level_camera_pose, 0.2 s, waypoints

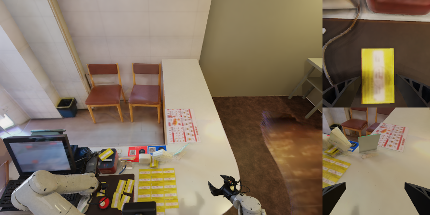R 340 985 349, -33 56 76, 91 -2 41, 89. L -410 1191 364, -2 98 20, 99 -1 14, 63. Camera 1217, 1 72 70, 100 -1 0
R585746337467556576591498541089 L398798341498598520599499514063

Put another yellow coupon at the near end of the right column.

L398800341498598520599499513063
